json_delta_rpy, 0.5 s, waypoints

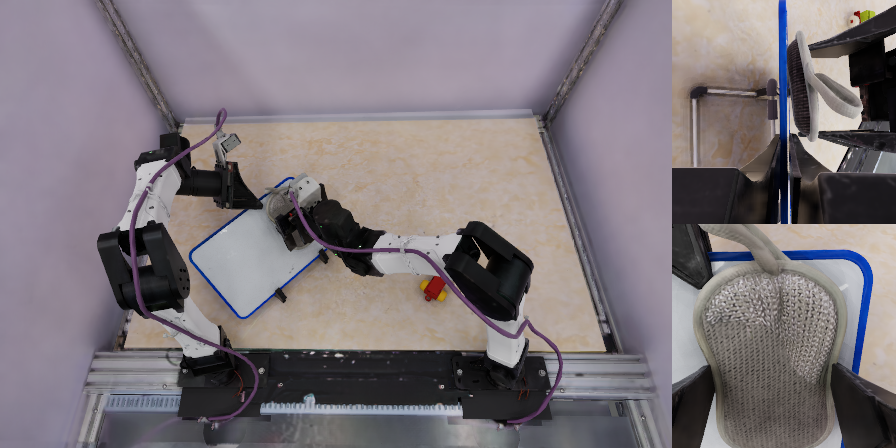R 321 152 146, 67 69 -27, 71 -70 -3, 81. L 335 231 185, 25 -84 -48, -57 -53 63, 5. Camera -167 8 956, 50 5 -87, 1 -100 -4

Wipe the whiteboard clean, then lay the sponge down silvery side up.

{"right": {"position": {"x": 12.5, "y": -61.3, "z": -33.5}, "rotation": {"roll": -2.6, "pitch": 0.1, "yaw": -2.5}, "grip": 0.70}, "left": {"position": {"x": -5.8, "y": -1.0, "z": -2.9}, "rotation": {"roll": 0.0, "pitch": 1.5, "yaw": -0.6}, "grip": 0.00}}
